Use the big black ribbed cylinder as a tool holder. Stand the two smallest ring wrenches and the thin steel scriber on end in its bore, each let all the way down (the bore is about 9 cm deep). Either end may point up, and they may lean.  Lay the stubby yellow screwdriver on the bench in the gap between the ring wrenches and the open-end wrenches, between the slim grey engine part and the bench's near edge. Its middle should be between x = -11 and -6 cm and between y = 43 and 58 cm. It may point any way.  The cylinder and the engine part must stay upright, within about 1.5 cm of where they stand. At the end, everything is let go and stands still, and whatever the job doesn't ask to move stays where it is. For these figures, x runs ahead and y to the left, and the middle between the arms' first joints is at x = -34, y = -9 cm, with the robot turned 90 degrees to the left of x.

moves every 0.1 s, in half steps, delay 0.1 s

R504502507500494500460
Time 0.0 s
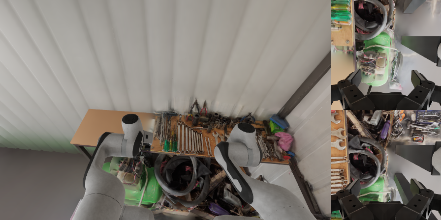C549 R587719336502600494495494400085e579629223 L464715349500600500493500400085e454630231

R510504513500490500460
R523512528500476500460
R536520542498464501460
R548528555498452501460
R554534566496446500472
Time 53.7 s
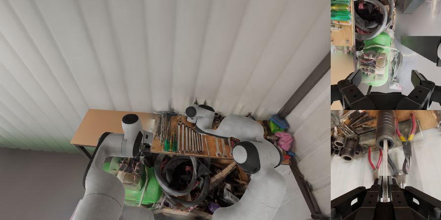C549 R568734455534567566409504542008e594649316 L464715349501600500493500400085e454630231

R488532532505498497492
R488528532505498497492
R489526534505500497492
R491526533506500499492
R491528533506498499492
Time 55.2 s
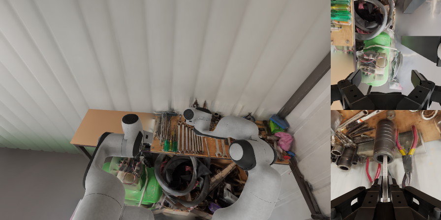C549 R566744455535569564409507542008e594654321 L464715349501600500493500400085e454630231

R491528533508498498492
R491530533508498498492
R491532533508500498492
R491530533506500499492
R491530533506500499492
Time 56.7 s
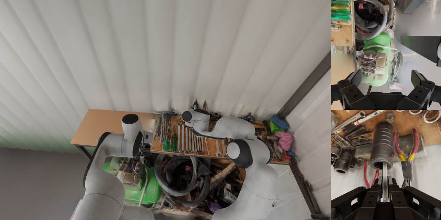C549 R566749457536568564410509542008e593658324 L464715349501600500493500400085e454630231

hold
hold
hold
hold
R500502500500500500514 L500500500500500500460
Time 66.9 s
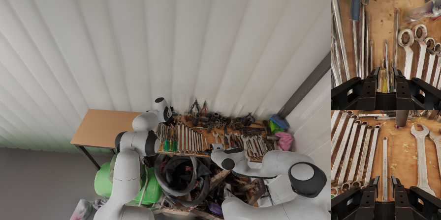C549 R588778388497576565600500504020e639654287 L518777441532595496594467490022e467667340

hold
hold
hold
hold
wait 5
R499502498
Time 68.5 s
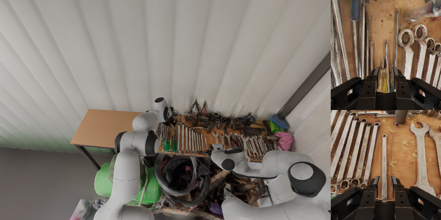C549 R588779386498577564600500504020e639654287 L518777441532595496594467490022e467667340

R499520494
R499520494
R496518498e547552482
R495518499e551554480
R493514500
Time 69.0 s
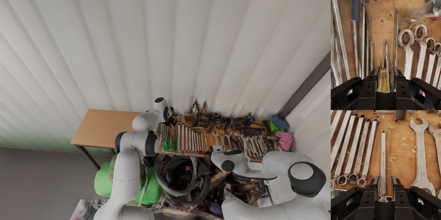C549 R589781385499577563600498504020e639654287 L518777441532595496594467490022e467667340

R494510501
R497508502
R498506504
R498504504
R495502503
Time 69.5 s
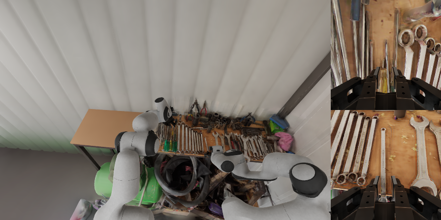C549 R589783385499577563600498503020e642657287 L518777441532595496594467490022e467667340

R489502502
R487502501
R487502501
R490500499
R496500500
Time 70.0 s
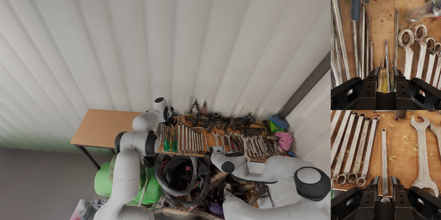C549 R588783385497576564600500504020e646661284 L518777441532595496594467490022e467667340

hold
hold
R503498498
R503498498
R503498498
R503498498
R503498498
R503498498
R503498498
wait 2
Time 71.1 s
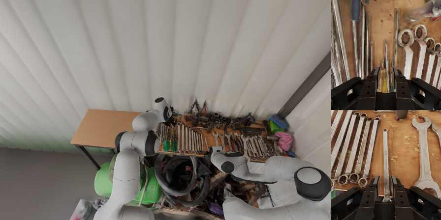C549 R588783385497576564600500504020e646662284 L518777441533594496594467490022e467667340

hold
hold
hold
R497500502
hold
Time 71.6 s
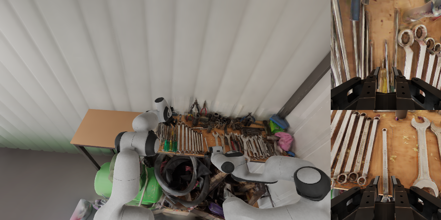C549 R588783385498576564600499504020e645660284 L518777441533594496594467490022e467667340

hold
hold
hold
hold
R501502502500500500480
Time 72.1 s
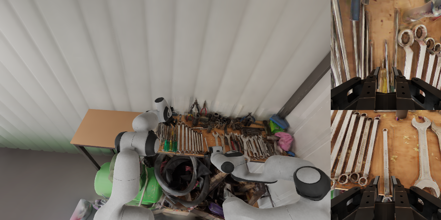C549 R588783385498576564600500504020e645660285 L518777441533594496594467490022e467667340

R501502502500500500480
R501502502500500500482
R501502502500500500492
R501502502500500500492
R501502502500500500492
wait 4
R501496502
R501492502
R500476500499496498492
R500462500500494496492
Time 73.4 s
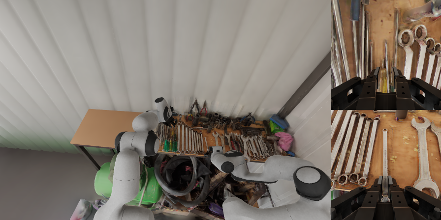C549 R588783385498576564600499504008e645660285 L518777441533594496594467490022e467667340

R499438503502484487492e465442479
R500418504501478478492e445420476
R500410512500470468492
R500412516500466461492
R500422523500466456492
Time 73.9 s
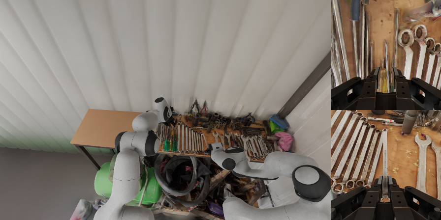C549 R586773388496575566598490516008e638652284 L518777441533594496594467490022e467667340

R497430532499464454492
R492436539498464453492
R489436545498464453492
R493440543499464454492
R497442543499464454492
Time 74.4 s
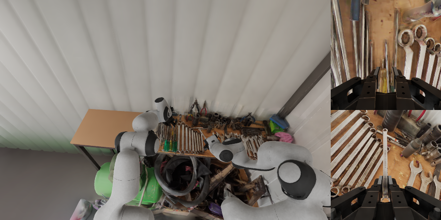C549 R584760395501575566586465538008e621638286 L518777441533594496594467490022e467667340

R500444539497466455492
R501448538497466455492
R500448539497466455492
R500450539497464455492
R499452538496464456492
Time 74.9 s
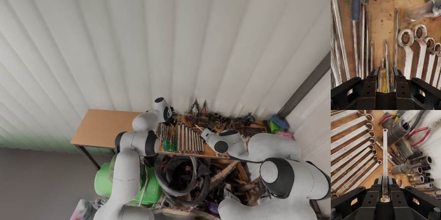C549 R581748405506573568562443555008e606632288 L518777441533594496594467490022e467667340

R500454537496466456492
R502460536494466457492
R501464534494466457492
R503472533491466457492
R504480530488468456492
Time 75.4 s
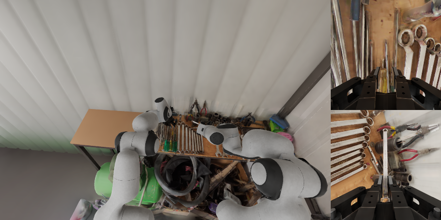C549 R577737414510570570530430565008e598630288 L518777441533594496594467490022e467667340

R505488532486468455492
R506494531485470453492
R506496531483470454492 L501502502
R506500531483470454492 L501504502
R507502533481470455492 L501510502
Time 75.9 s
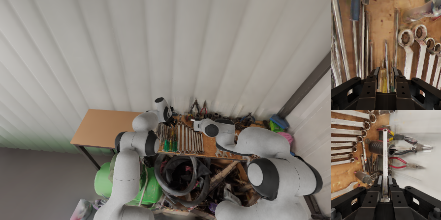C549 R574729422515569570494430571008e595629289 L518777441533594496594467490022e467668340

R507506533481470455492 L502514499
R506508534479470456492e514518531 L502516499
R502512536479470459492e517520537 L501516497
R501516538477470460492 L500516500
R503520542476470458492 L500516500
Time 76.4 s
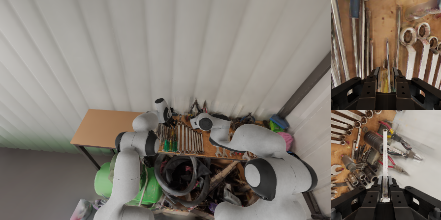C549 R571721428522567571460440569008e593630290 L518780441533594495594467490022e467669341

R506524543476470458492 L500516500
R506526543476470458492 L500516500
R506528543475470461492 L498516501
R506528543474470459492 L497518499
R507528544474470459492 L497518499
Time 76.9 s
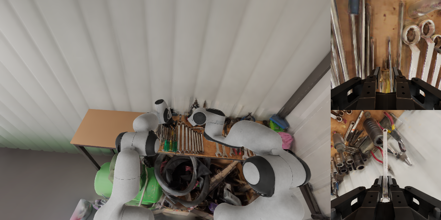C549 R568715436527564572432460562008e592631294 L518782440532594494594467490022e467670341

R505528545474470459492 L497518499
R505528545474470459492 L498516501
R505528545474470459492 L500516500
R513536546477474465492 L498516501
R518544547478478469492 L498516501
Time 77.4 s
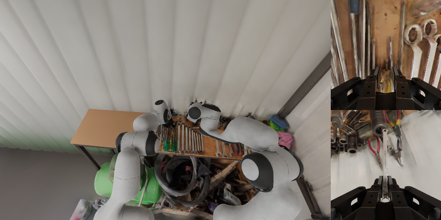C549 R565710443531562573414486549008e593634299 L517784440533594494594467490022e467670342

R527558547481486479492 L500516500
R531568547485492486492 L500516500
R533572541486496492492 L498516501
R532574535487498494492 L497516499
R531570530488498495492 L498516497
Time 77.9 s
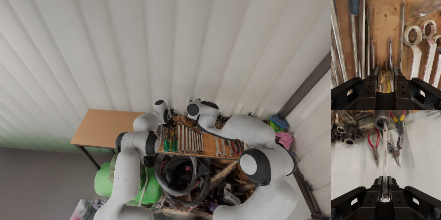C549 R565711449532561573410496543008e594638304 L518784440533594495594467490022e467670342

R532566528488498495492 L498516497
R531562526488498495492 L498516497
R531560521488500495492 L497516495
R530560520488500495492 L497516495
R530560520488500495492 L497516495
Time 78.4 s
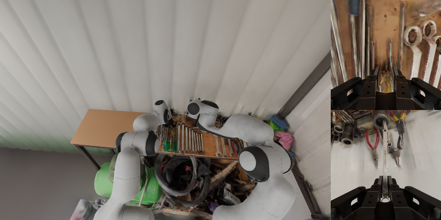C549 R566713453531561573409496542008e595641308 L518784440533594495594467490022e467670342

R528558516488498495492 L497516495
R529556514488498495492 L497516495
R528556509488500495492 L497516495
R527554507490500494492e510522522 L497516495
R526554506490500494492 L497516495
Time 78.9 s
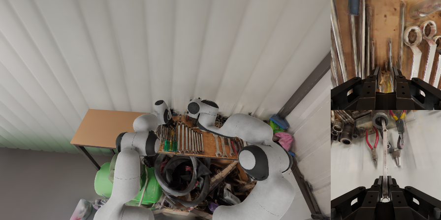C549 R567714454531562572409497542008e596642309 L518784440533594495594467490022e467670342

R526554506491500496492 L497516495
R522548506492500498492 L497516495
R515536505493500500492 L497516495
R507520505 L497516495
R502504503 L497516495
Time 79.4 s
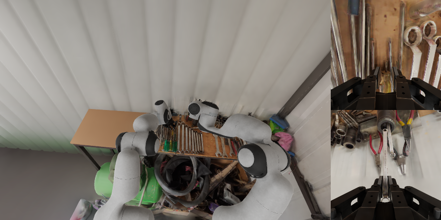C549 R570721455532564570409500542008e597644311 L518784440533594495594467490022e467670342

R500494500 L497516495
R498490497 L497516495
R497490495 L497516495
R496494493 L497516495
R499496494 L497516495
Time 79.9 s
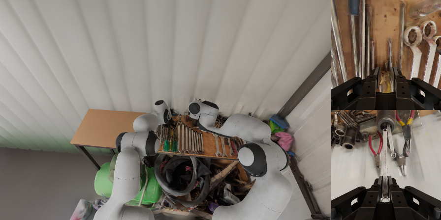C549 R570721456532564570409500542008e597645312 L518784440533594495594467490022e467670342

R500496493 L497516495
R503498494 L497516495
R503498494 L497516495
R503498494 L497516495
R503498494 L497516495
R503498494 L497516495
R503500494 L497516495
R503502494 L497516495
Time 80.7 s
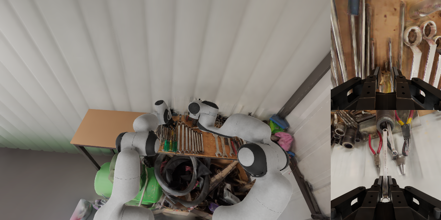C549 R569720456532564570409500542008e597645312 L518784440533594495594467490022e467670342

R503504494 L497516495
R501504495 L497516495
R500502496 L497516495
L497516495
L497516495
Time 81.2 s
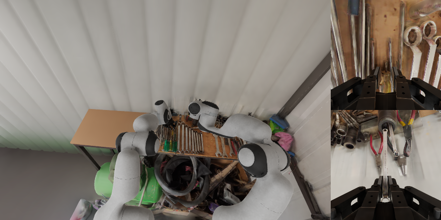C549 R570721455533564569409501542008e597645312 L518784440533594495594467490022e467670342

L497516495
L497516495
L497516495
L497516495
R497506502 L497516495
R496510505 L497516495
R494514506 L497516495
R493520508 L497516495
R494520510 L497516495
R494524513 L497516495
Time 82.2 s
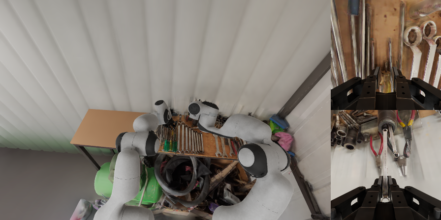C549 R570721454533564569409500542008e597645312 L518784440533594495594467490022e467670342

R494528517 L497516495
R494528517 L497516495
R495532519 L497516495
R495532519 L497516495
R496530521 L497516495
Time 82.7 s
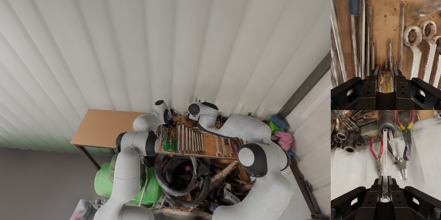C549 R570723454532565568410500543008e597645312 L518784440533594495594467490022e467670342

R496530521 L497516495
R496532521504498500492 L497516495
R496530521 L497516495
R493532520 L497516495
R493534520 L497516495
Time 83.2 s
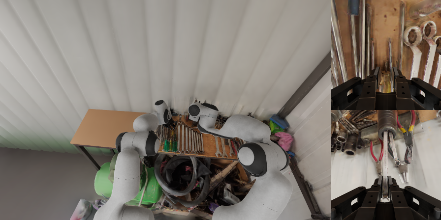C549 R570726454532565568410499544008e598646313 L518784440533594495594467490022e467670342

R492534518 L497516495
R492536518 L497516495
R493536520 L497516495
R493532520504496500492 L497516495
R493532520503496501492 L497516495
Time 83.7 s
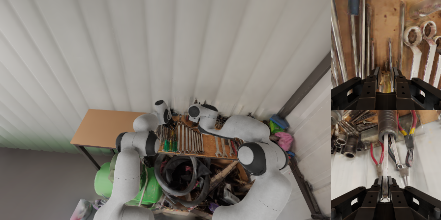C549 R571729454533566568410499544008e598647314 L518784440533594495594467490022e467670342

R492534518503496501492 L497516495
R492532518504496500492 L497516495
R490534519504496500492 L497516495
R490536519504496500492 L497516495
R490534519503494501492 L497516495
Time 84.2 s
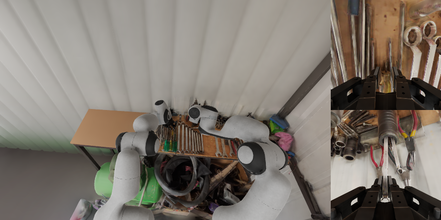C549 R571732454532566568410498544008e599648315 L518784440533594495594467490022e467670342

R490534519503494501492 L497516495
R492534518503496501492 L497516495
R492532518 L497516495
R492534518 L497516495
R490536519504496500492 L497516495
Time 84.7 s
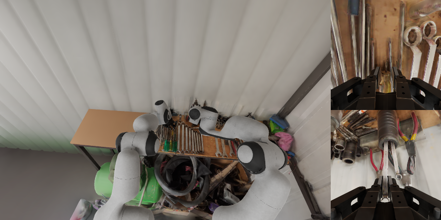C549 R571735454531566568410497544008e599649316 L518784440533594495594467490022e467670342

R490534519504496500492 L497516495
R490536519504496500492 L497516495
R492536518504496500492 L497516495
R492532518504496500492 L497516495
R492532518504494500492 L497516495
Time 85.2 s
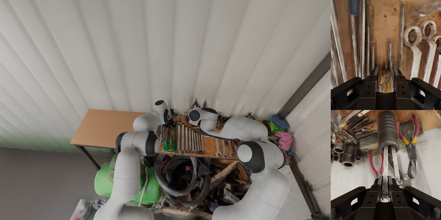C549 R571738454531566568410497544008e600650317 L518784440533594495594467490022e467670342

R492534518504494500492 L497516495
R492532518 L497516495
R492534518 L497516495
R492534518 L497516495
R492534518 L497516495
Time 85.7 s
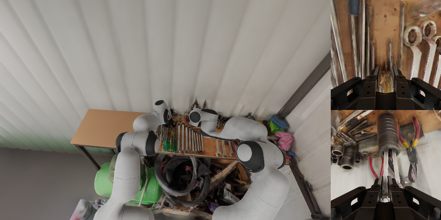C549 R572741454530566569410496543008e600651317 L518784440533594495594467490022e467670342

R492534518 L497516495
R492536518 L497516495
R492536518 L497516495
R492540518 L497516495
R490542519 L497516495
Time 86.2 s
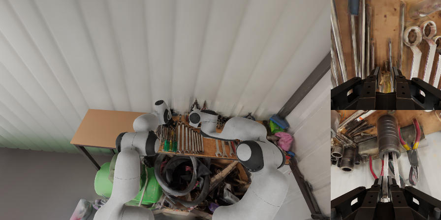C549 R572743454530566569410496543008e600652318 L518784440533594495594467490022e467670342

R492542518 L497516495
R492548518 L497516495
R492550518e488530528 L497516495
R492552518e488530528 L497516495
R491554517 L497516495
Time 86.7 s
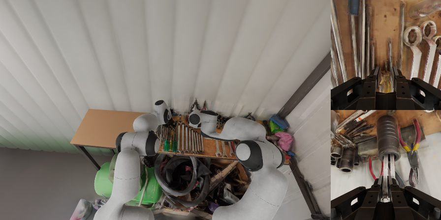C549 R572744454530565570410496543008e600653319 L518784440533594495594467490022e467670342

R500500500500500500492 L497516495
R500500500 L497516495
L497516495
L497516495
L497516495
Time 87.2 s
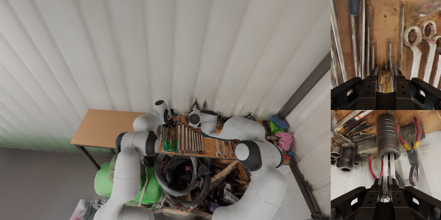C549 R572744455531564570410495543008e599653319 L518784440533594495594467490022e467670342

R500504500 L497516495
L497516495
L497516495
L497516495
L497516495
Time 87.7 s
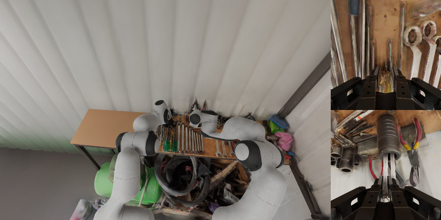C549 R572744454530565570410495543008e599653319 L518784440533594495594467490022e467670342

L497516495
L497516495
L497516495
L497516495
L497516495
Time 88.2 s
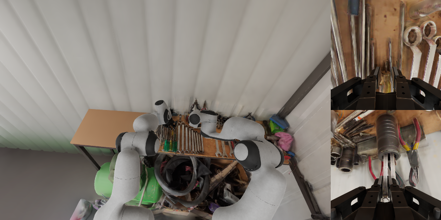C549 R572744454530565570410495543008e598652319 L518784440533594495594467490022e467670342

R501500502500500500514 L497516495503500501478
R501500502500500500507 L497516495503500501478
R501500502500500500507 L497514495503500501481
L496516493501498502485
L496516493501498502485
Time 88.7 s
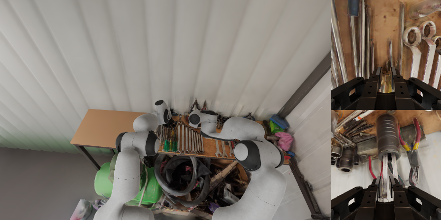C549 R572744454530565570410496543015e598652318 L518784441533594496594467489016e467670342

L496516493501498502485
L496516493
L496516493
L496516493
L496516493
L496516493
R497498495 L497512495
R494498485 L497506495
R492490466 L501492497
R489482444500502500500 L503480498
R509464423499506498500 L511456496
R530446409501510497500 L520434491
R567430399500516496500 L542418473500498504490
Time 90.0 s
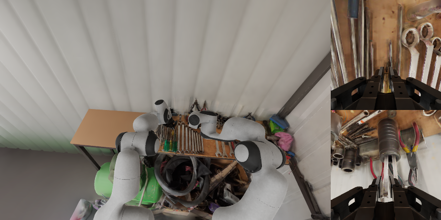C549 R571742450531565569410497543015e597649315 L518782441533594497594467489006e467669341

R594420395499518494500 L560406456499498505500
R598430402500518496500 L574418441496496509500
R500500500500500500500 L500500500500500500500
R500500500500500500500 L500500500
R479518512 L477512509
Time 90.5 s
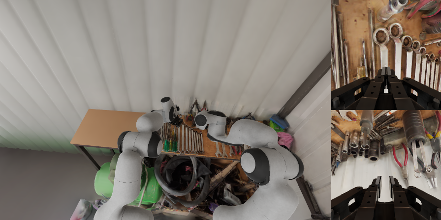C549 R584730439539563567414499551015e596637302 L529773439533594498593467486002e471665338

R492518509 L486502508
R496512509 L500490507
R494510510 L506484506
R494510510 L506484506
R494510510 L506486503
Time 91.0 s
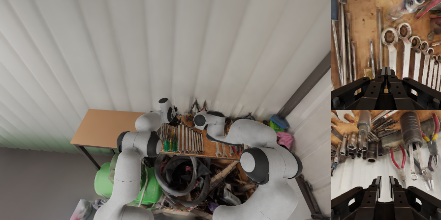C549 R583731439538564567414499550015e596638303 L526775440534594498593466487002e470666339

R494508510 L503490501
R496506509 L501494497
R500504507 L497498495
R502502503 L494498494
L493498495
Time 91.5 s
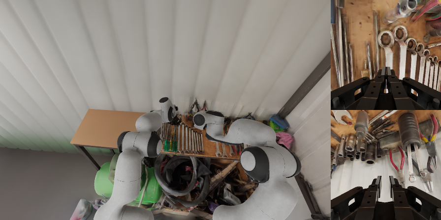C549 R582733441538565566414498551015e597639305 L527774441534594499593466487002e470666339

L495498496
R500496500 L497498495
R499496498 L499498494
L500498496
L500498496
